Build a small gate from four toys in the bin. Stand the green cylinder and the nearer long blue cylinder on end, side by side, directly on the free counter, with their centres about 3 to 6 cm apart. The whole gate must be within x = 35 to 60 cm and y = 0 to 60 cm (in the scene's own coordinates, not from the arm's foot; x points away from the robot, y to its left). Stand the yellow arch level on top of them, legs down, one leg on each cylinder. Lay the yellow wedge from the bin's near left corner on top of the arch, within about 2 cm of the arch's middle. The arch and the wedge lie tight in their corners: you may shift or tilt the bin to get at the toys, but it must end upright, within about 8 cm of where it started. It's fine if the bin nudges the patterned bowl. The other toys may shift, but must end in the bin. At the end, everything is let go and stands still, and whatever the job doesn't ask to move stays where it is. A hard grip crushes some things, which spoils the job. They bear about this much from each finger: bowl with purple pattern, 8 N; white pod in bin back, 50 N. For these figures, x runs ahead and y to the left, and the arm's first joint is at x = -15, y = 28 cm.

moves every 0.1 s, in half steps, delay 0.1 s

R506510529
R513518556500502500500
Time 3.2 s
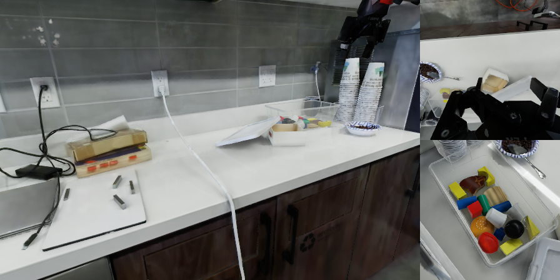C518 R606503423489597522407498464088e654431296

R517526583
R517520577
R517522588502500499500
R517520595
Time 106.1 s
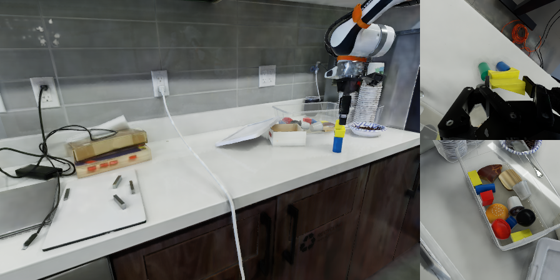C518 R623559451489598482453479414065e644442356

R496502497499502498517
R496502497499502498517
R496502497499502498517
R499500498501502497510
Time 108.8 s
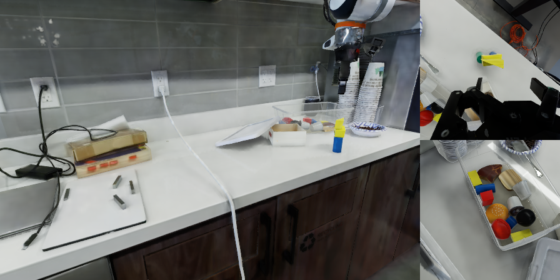C518 R619533453492598483452481414089e643438349

R495498503
hold
hold
hold
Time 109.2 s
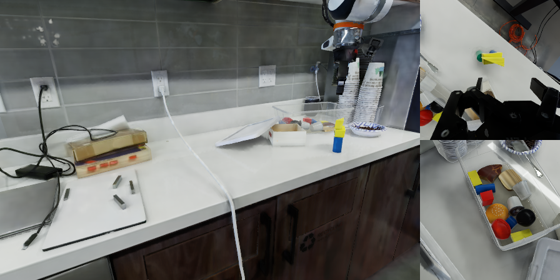C518 R618533454491598482452480415089e643439350

hold
hold
hold
hold
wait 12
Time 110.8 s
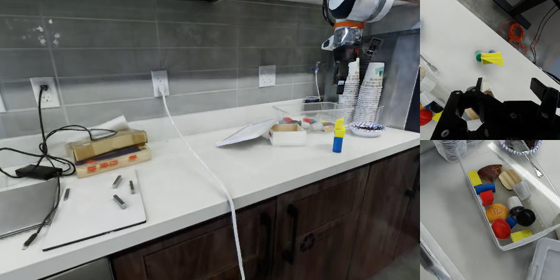C518 R618533453491598482452480415089e643439350

done
